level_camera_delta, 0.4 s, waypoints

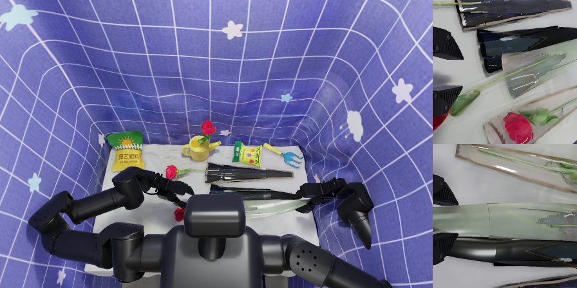R 369 1146 351, -35 94 -2, -9 -1 100, 41. L -109 1133 369, 50 86 3, -30 21 -93, 40. Camera 1235, 1 87 50, 100 -1 0

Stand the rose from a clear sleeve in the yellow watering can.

R510548481499504512459 L505511477488484495499
